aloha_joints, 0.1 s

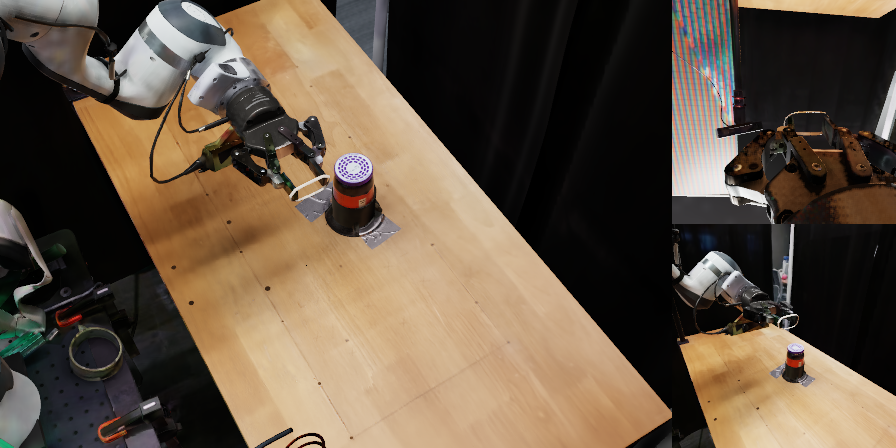R joints 38 18 -10 -119 -70 81 138, 527 -16 323, 12 -99 -6, 99 12 -3, 39. Camera 295 -613 1157, 24 51 -83, 90 -43 -1
[0.655, 0.323, -0.171, -2.081, -1.217, 1.409, 2.402, 0.47]

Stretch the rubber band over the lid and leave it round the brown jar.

[0.708, 0.483, -0.216, -1.968, -1.399, 1.153, 2.393, 0.48]
